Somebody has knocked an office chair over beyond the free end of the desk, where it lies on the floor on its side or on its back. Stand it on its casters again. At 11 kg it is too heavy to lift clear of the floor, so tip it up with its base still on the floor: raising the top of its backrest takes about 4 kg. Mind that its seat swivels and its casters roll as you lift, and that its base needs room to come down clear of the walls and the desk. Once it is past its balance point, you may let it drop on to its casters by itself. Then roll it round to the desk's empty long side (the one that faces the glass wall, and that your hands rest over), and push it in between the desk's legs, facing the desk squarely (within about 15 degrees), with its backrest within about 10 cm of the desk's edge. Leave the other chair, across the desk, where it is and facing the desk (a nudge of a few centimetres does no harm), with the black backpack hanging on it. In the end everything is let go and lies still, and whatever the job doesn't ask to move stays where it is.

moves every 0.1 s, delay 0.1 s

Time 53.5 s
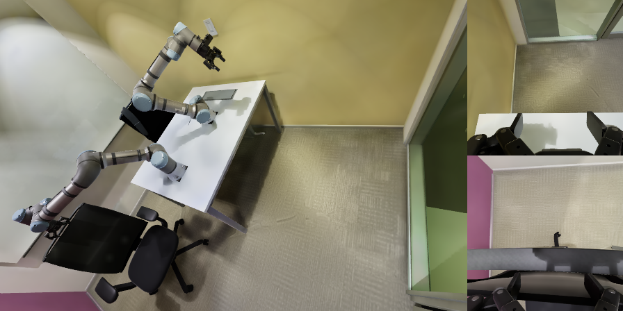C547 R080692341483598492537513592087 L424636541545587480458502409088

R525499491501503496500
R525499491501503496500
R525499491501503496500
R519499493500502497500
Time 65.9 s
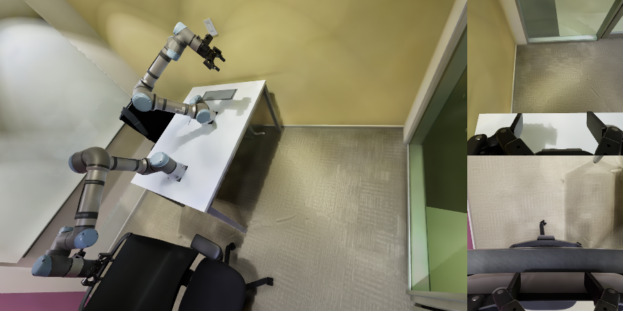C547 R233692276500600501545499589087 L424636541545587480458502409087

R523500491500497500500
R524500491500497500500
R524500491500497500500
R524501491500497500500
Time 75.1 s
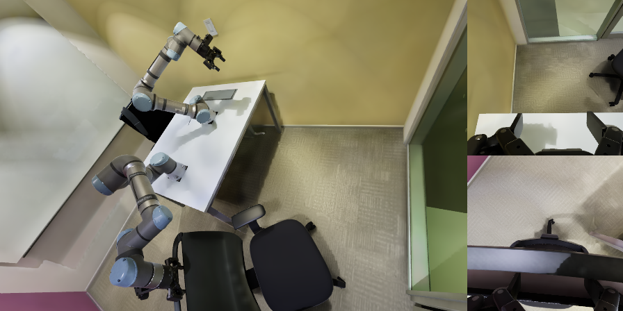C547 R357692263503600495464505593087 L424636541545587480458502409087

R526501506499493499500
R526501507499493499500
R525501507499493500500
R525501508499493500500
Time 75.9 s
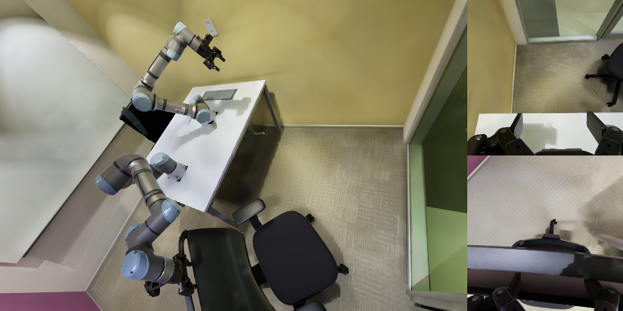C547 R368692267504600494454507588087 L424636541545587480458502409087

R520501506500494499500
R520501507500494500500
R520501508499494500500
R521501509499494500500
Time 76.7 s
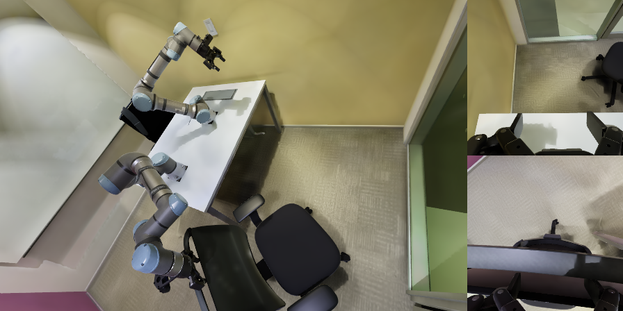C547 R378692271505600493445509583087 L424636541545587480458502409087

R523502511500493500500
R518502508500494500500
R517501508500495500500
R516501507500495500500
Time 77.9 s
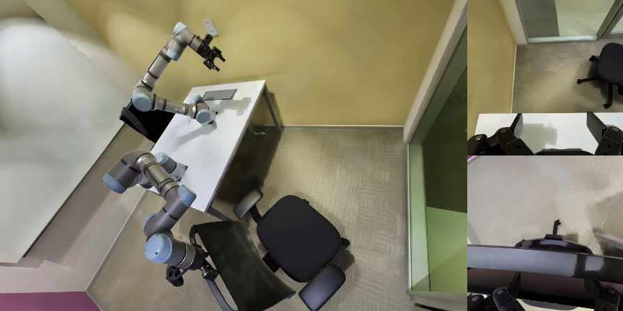C547 R390692276506600492435510575087 L424636541545587480458502409087

R508501505500497500500
R508501504
R508501504
R507501503500498500500
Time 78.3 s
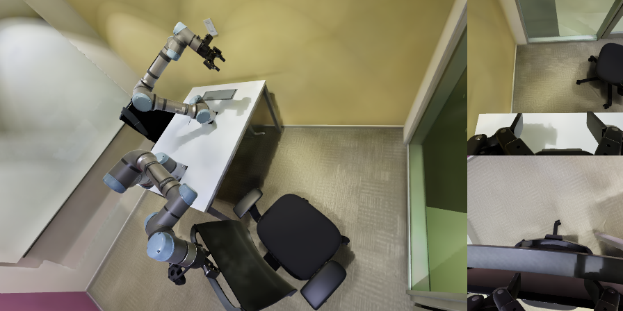C547 R392692277507600493433510574087 L424636541545587480458502409087

R507501503
R506501503500498500500
R506501503
R506501503
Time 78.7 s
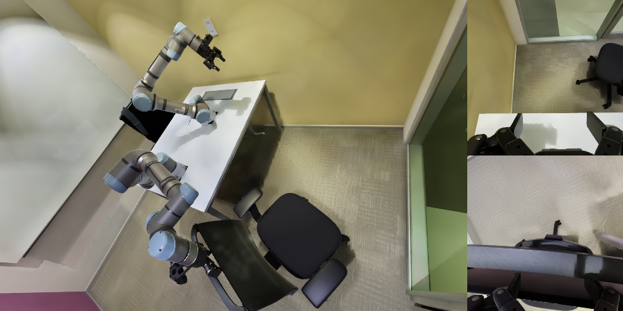C547 R393692278507599492432510573087 L424636541545587480458502409087

R505501502500498500500
R505501502
R505501502
R505501502500498500500
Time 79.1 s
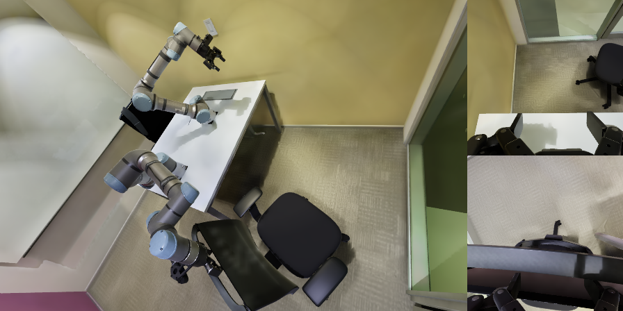C547 R394692278507599492431510572087 L424636541545587480458502409087

R505501502
R505501502
R505501502500498500500
R504501502
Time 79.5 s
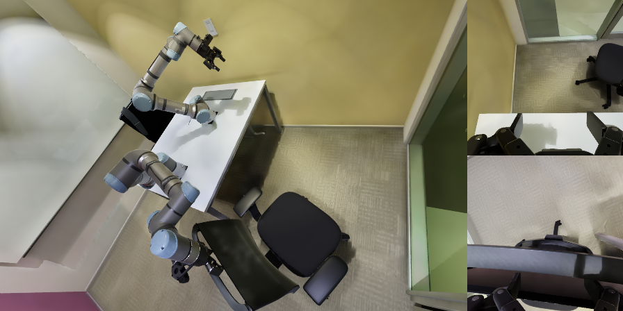C547 R395692279507599492431510571087 L424636541545587480458502409087

R503501502
R502501501
hold
hold
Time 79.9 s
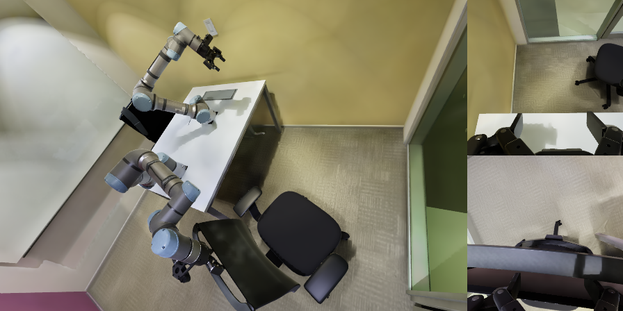C547 R396692279507599492430510571087 L424636541545587480458502409087

hold
R505501504500498500500
R509501508500497500500
R514501512500495500500
R517501515500494500500
R518501516500493500500
R518501517500493500500
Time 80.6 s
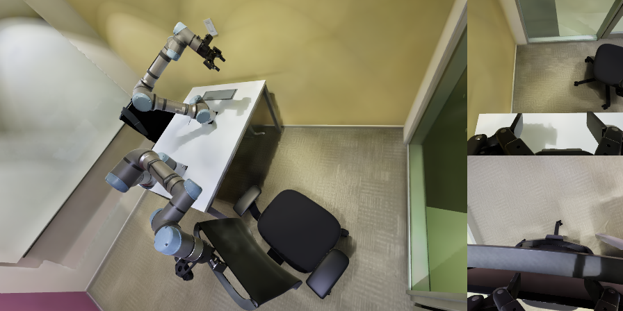C547 R399692281507599492427511568087 L424636541545587480458502409087

R518501517500493500500
R518500517500494500500
R518500517500494500500
R518499517500494501500
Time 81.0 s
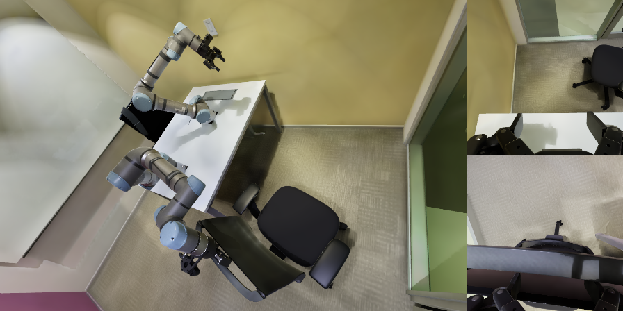C547 R403692285508599493424511564087 L424636541545587480458502409087

R517499517500494501500
R517499517500493501500
R518499517499493500500
R518499517499493500500
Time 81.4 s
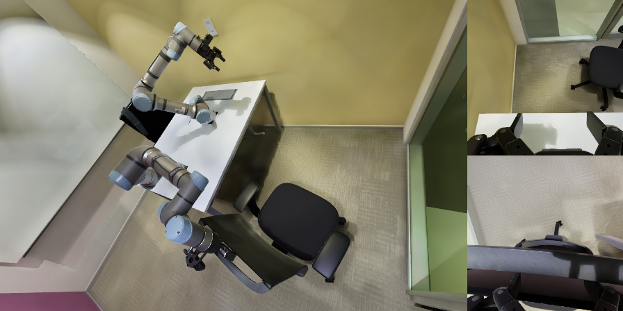C547 R407692289507599493420510560087 L424636541545587480458502409087

R518499517499493500500
R517499517500493500500
R516498518500493500500
R516498518500493500500
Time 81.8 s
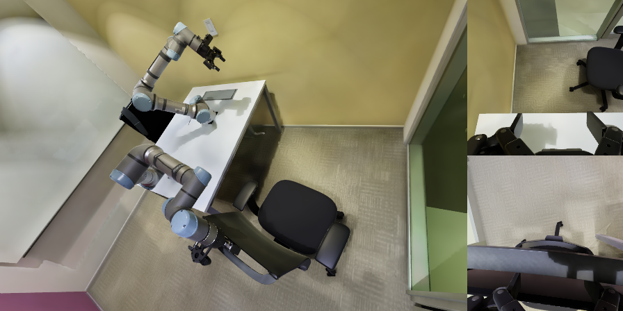C547 R412693293508599493417510555087 L424636541545587480458502409087

R516498519500493501500
R516498519500493501500
R516498519500493501500
R516498519500493501500
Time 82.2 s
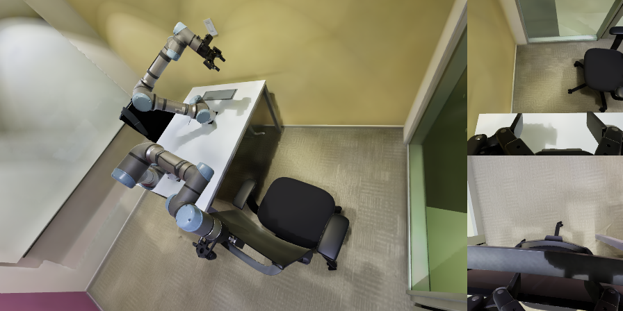C547 R416693298508600494414510550087 L424636541545587480458502409087

R516498519499493500500
R516498519499494500500
R515498519499494500500
R514498520500493500500
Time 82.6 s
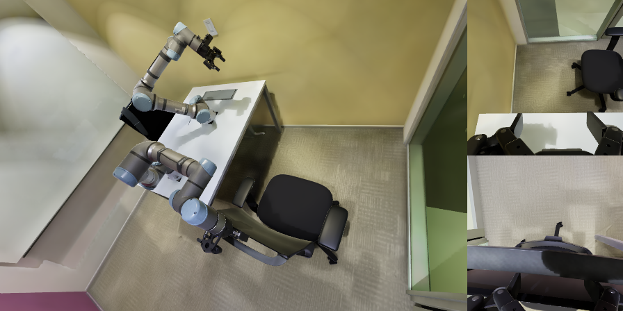C547 R420693302508600494411510544087 L424636541545587480458502409087

R514498520500493500500
R514498521500492501500
R514498521500492501500
R513498521500492501500
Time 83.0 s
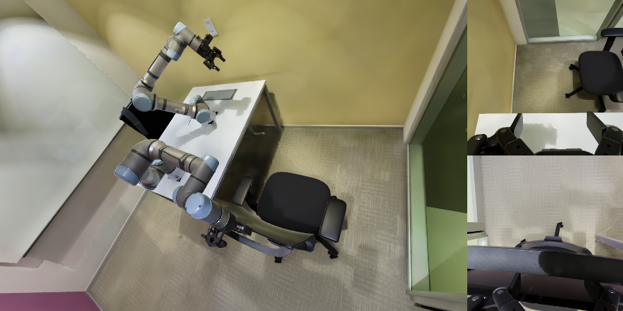C547 R423693307508600494408509539087 L424636541545587480458502409087

R513498521500492501500
R513498520500493500500
R513498520500493500500
R512497521500493500500
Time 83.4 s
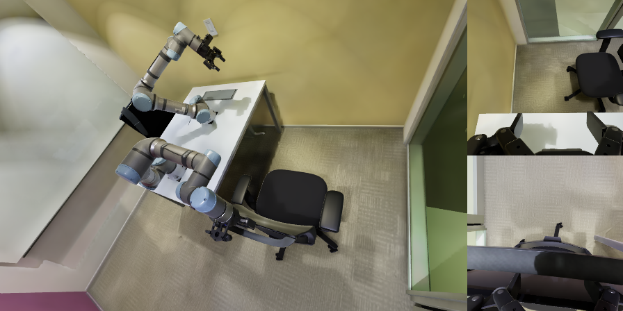C547 R427693312507600495406509533087 L424636541545587480458502409087

R512497521500492501500
R512497521500492501500
R512497522500492501500
R512497522499492501500
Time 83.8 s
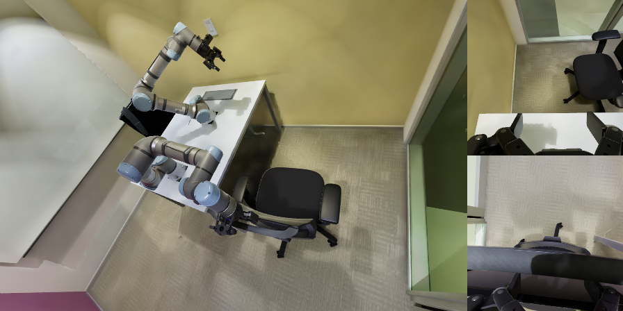C547 R430693317507600496404508527087 L424636541545587480458502409087

R513497521499492500500
R513497521499492500500
R512497521500492500500
R512497521500492500500
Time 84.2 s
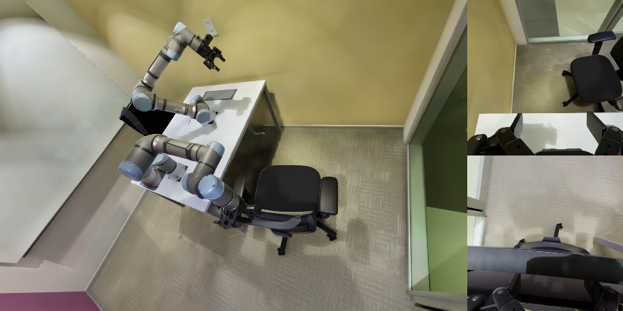C547 R433693322507600496402507520087 L424636541545587480458502409087

R511497522500492500500
R511497522500492500500
R511497522500492501500
R511497522500492501500
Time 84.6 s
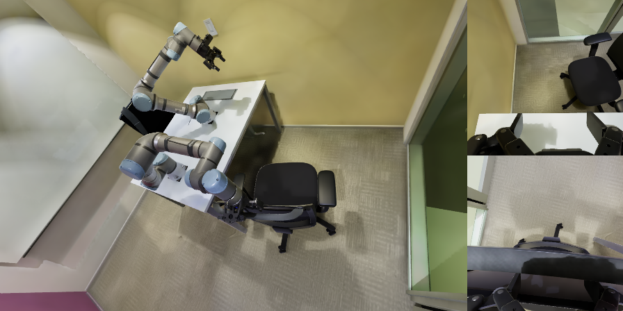C547 R436693327507600496401507514087 L424636541545587480458502409087

R511497522500493501500
R511497522500493500500
R511497522499493500500
R511497522499492500500
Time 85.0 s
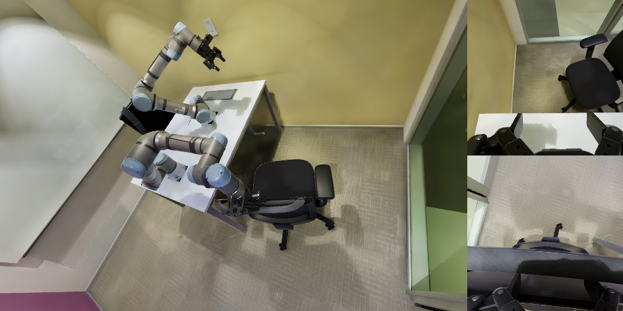C547 R439693332506600497400506507087 L424636541545587480458502409087

R510497522499492500500
R510497522500492500500
R510497522500492500500
R510497522500492500500
